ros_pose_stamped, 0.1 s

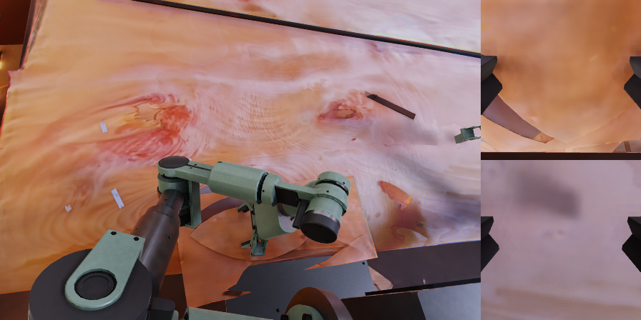R 400 -464 34, 24 -1 -97, -2 -100 1, 75. L 220 219 -17, 5 39 -92, -100 0 -5, 75. Camera 38 296 755, 43 -11 -89, -11 -99 6
right_pose: {position: {x: 0.4002, y: -0.4640, z: 0.0342}, orientation: {x: 0.993, y: -0.009, z: 0.119, w: 0.005}}
right_gripper: {position: 0.0754}
left_pose: {position: {x: 0.2199, y: 0.2190, z: -0.0169}, orientation: {x: -0.695, y: 0.691, z: 0.121, w: 0.158}}
left_gripper: {position: 0.0754}

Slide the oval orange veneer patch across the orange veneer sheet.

right_pose: {position: {x: 0.4000, y: -0.4641, z: 0.0340}, orientation: {x: 0.993, y: -0.009, z: 0.119, w: 0.004}}
left_pose: {position: {x: 0.2101, y: 0.2168, z: -0.0178}, orientation: {x: -0.690, y: 0.697, z: 0.122, w: 0.154}}
